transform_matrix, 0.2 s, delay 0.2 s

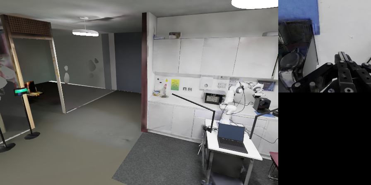R 419 -493 282, 33 -6 -94, 6 100 -4, 0. Camera -2589 581 1160, 88 36 -30, 37 -93 0
matrix: -0.943 0.062 0.326 0.419 0.045 0.997 -0.058 -0.493 -0.329 -0.040 -0.944 0.282; gripper: 0.000

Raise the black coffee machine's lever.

matrix: -0.826 0.049 0.561 0.432 0.024 0.998 -0.052 -0.567 -0.563 -0.030 -0.826 0.281
